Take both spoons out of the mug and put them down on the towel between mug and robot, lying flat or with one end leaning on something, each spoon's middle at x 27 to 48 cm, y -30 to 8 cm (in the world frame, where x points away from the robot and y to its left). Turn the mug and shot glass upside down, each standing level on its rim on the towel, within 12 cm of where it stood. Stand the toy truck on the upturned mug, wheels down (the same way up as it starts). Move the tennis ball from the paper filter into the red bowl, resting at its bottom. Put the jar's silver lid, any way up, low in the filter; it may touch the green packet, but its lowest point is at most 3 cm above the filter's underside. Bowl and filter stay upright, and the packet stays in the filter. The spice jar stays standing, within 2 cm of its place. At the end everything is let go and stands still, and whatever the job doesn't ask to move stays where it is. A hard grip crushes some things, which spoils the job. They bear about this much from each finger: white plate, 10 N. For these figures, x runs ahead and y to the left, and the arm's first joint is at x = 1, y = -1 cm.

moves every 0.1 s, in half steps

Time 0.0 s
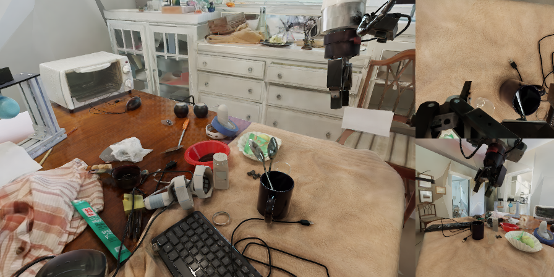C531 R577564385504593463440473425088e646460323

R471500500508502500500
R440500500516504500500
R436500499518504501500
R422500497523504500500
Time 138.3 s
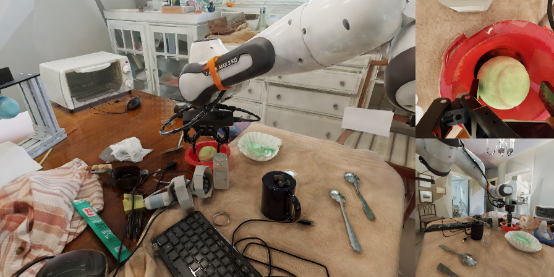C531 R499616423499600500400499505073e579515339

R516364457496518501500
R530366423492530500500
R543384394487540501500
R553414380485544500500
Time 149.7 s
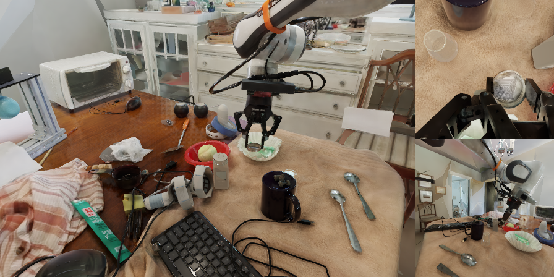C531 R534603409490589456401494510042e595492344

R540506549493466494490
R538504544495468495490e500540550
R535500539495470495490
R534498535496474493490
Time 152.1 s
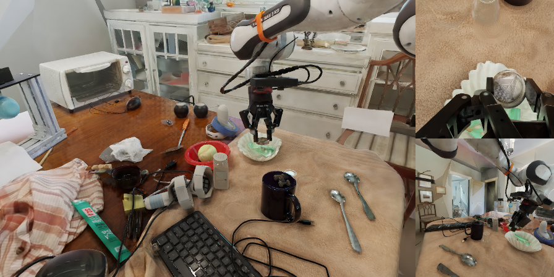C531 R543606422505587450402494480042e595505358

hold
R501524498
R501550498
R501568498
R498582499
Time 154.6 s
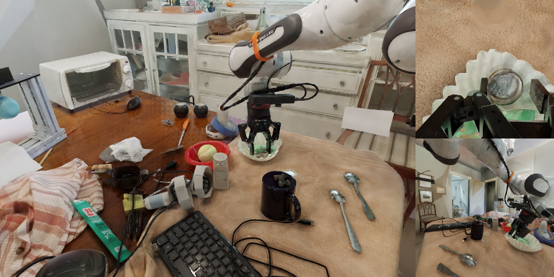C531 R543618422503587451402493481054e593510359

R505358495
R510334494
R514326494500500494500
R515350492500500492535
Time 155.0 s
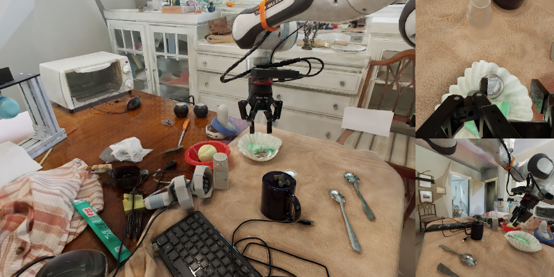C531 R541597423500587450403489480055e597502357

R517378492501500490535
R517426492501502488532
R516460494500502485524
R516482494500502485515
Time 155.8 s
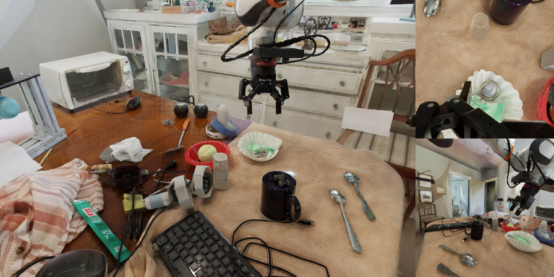C531 R543585421502587450402491480089e599497356

R506492502502500492500
R503496503
hold
R501504502
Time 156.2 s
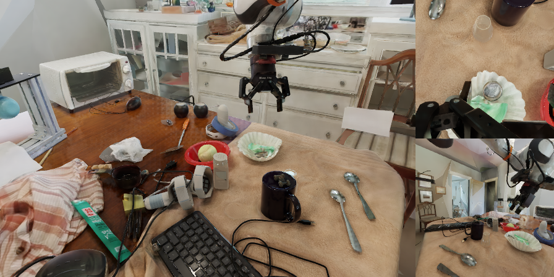C531 R543584421505587451402494480089e599497355

R501506502
R499504502
hold
hold
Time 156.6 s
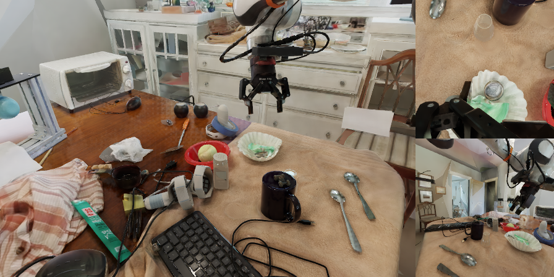C531 R544585422505587451402495480089e598497355

hold
hold
hold
hold
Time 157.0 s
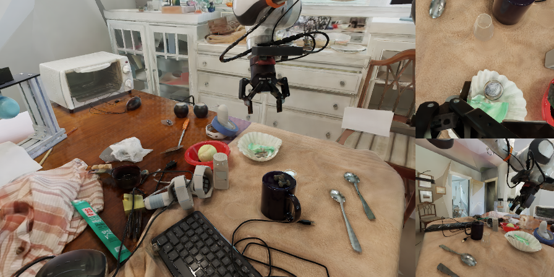C531 R543585422505587451402495480089e598497355

hold
hold
hold
hold
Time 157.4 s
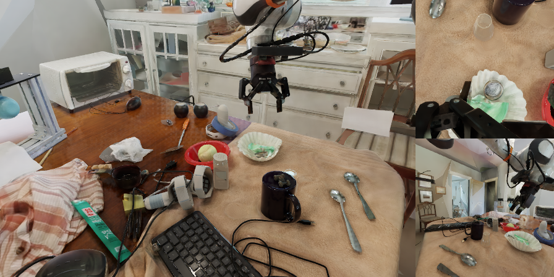C531 R543585422505587451402495480089e598497355

hold
hold
hold
hold
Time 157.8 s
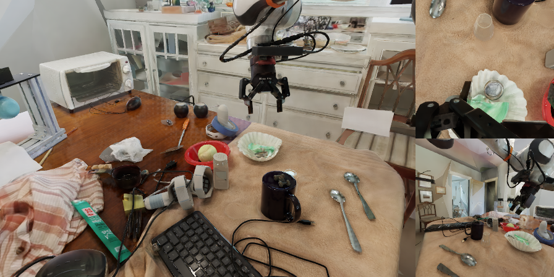C531 R544585422505587451402495480089e598497355

done
